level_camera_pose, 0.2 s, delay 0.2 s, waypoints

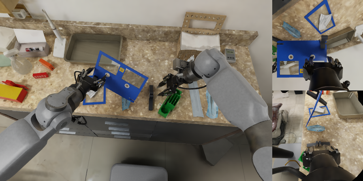R 108 734 349, -50 87 3, 6 0 100, 42. L -161 627 394, 28 51 81, -87 -22 44, 59. Camera 821, 0 90 43, 100 0 0
R527684337450587503506500600042 L460657348528551581413478544059

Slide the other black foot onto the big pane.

R523690337450587503506500600042 L460657348528551581413478544018
